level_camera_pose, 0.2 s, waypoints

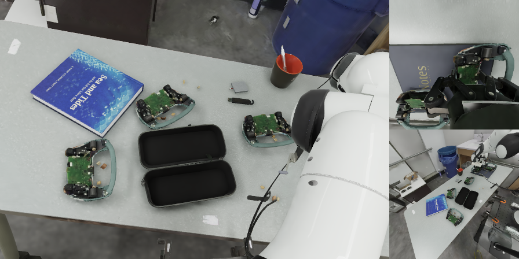R 666 866 638, 13 99 3, -2 -3 100, 68. Camera 888, 15 82 55, 98 -18 0
R667716409513599503498497600068

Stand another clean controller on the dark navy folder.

R667717409513599503498497600028
